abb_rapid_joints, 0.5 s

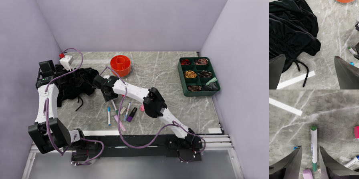R joints 59 144 131 -60 13 33, 280 146 54, 33 15 -93, 42 -91 0, 32. L joints 18 73 62 -35 33 20, 332 335 217, 73 -33 -60, -32 -94 12, 86. Camera -175 11 956, 50 -2 -86, -1 -100 2
T_ROB_R: MoveAbsJ [59.4,143.8,131.5,-60.3,13.1,32.7], vmax, fine, tool0;
T_ROB_R: g_MoveTo 31.8;
T_ROB_L: MoveAbsJ [18.2,72.7,62.1,-35.4,33.4,20.3], vmax, fine, tool0;
T_ROB_L: g_MoveTo 86.2;

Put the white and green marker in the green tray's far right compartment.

T_ROB_R: MoveAbsJ [58.0,145.3,129.2,-56.6,12.2,31.1], vmax, fine, tool0;
T_ROB_R: g_MoveTo 32.2;
